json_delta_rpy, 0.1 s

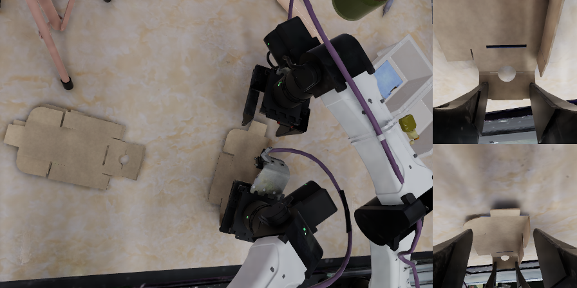R 381 -64 43, -12 1 -99, -29 -96 2, 75. L 178 -7 33, 8 -2 -100, -29 -96 0, 52. Camera 302 199 703, 5 -24 -97, -1 -97 24

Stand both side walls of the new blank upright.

{"right": {"position": {"x": 0.5, "y": 0.1, "z": 0.1}}, "left": {"grip": 0.74}}
